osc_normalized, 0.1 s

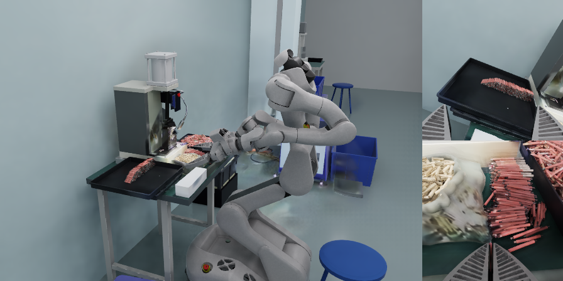R 411 -152 -17, 66 -6 -75, -9 -100 0, 3. L 352 256 180, 93 0 -38, 13 -93 33, 119. Camera -316 1663 825, 35 -87 -34, -93 -38 0

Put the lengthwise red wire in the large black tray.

[0.013, -0.008, 0.053, -0.002, 0.004, 0.002, 1.00, 0.000, 0.000, 0.000, 0.000, 0.000, 0.000, -0.98]
